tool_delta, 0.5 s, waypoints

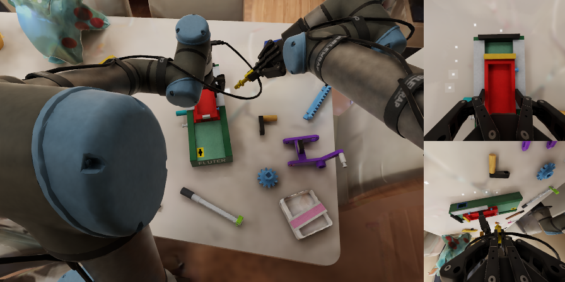R 66 552 488, -76 64 -16, 5 -18 -98, 11. L -83 694 534, -2 98 19, 99 0 10, 70. Camera 758, -7 88 46, 100 8 0

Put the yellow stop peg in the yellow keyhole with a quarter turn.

R501500500500500500490 L518500503500500500460
